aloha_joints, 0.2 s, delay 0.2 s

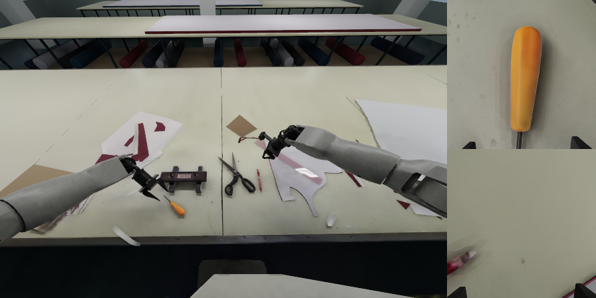R joints -61 -47 84 82 -44 -45 31, 653 -180 114, 18 35 -92, 85 -53 -3, 57. L joints 54 69 -88 -84 26 -32 74, 422 361 89, -38 -60 -70, -85 53 1, 51. Torso joints -147. Base. Head 0 51. Camera 158 60 772, 63 0 -78, 0 -100 0
[0.940, 1.211, -1.535, -1.465, 0.446, -0.559, 1.288, 0.56, -1.072, -0.823, 1.458, 1.430, -0.769, -0.789, 0.545, 0.64, -0.147, 0.000, 0.000, 0.000, 0.000, 0.892]

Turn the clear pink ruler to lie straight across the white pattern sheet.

[0.940, 1.211, -1.536, -1.464, 0.446, -0.559, 1.288, 0.56, -1.132, -0.873, 1.520, 1.294, -0.785, -0.789, 0.625, 0.72, -0.147, 0.000, 0.000, 0.000, 0.000, 0.892]
